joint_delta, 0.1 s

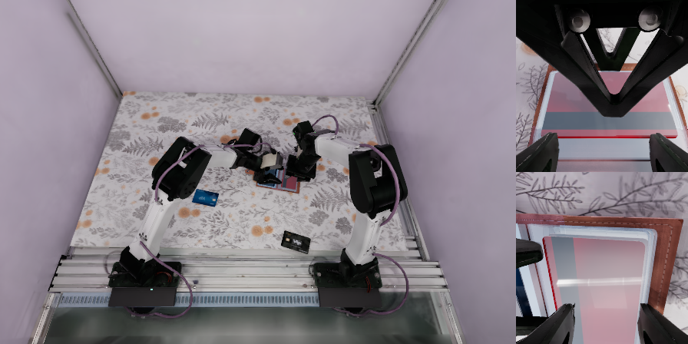R joints 19 112 72 -45 -11 29, 337 -160 25, 2 20 -98, -18 -96 -20, 41. L joints -36 138 88 -1 53 45, 352 -112 16, -16 -87 -47, -98 17 0, 58. Camera -110 4 850, 49 -4 -87, 0 -100 4

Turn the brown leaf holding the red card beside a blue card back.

R500490515484488501501 L500500500501500500499
